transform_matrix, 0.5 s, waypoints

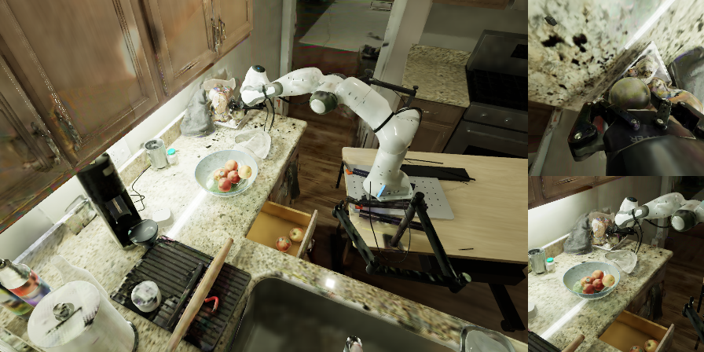R 755 -465 60, 39 -17 -91, 83 48 27, 88. Camera 439 1014 1027, 8 -71 -70, -99 -11 0
matrix: -0.390 0.835 0.389 0.755 0.861 0.480 -0.167 -0.465 -0.326 0.270 -0.906 0.060; gripper: 0.088

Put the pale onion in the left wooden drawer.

matrix: -0.390 0.839 0.379 0.757 0.858 0.481 -0.182 -0.468 -0.335 0.254 -0.907 0.056
